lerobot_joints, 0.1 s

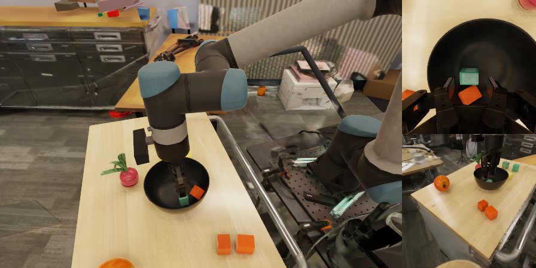R joints -196 -77 102 -111 -86 -14, 550 1 73, -6 9 -99, -4 -100 -9, 50. Camera 604 360 547, -22 -73 -65, -96 29 0
{"j1.pos": -195.9, "j2.pos": -77.4, "j3.pos": 102.3, "j4.pos": -110.6, "j5.pos": -85.9, "j6.pos": -14.1, "grip.pos": 59}

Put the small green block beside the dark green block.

{"j1.pos": -195.6, "j2.pos": -76.1, "j3.pos": 104.1, "j4.pos": -113.5, "j5.pos": -85.8, "j6.pos": -13.9, "grip.pos": 59}
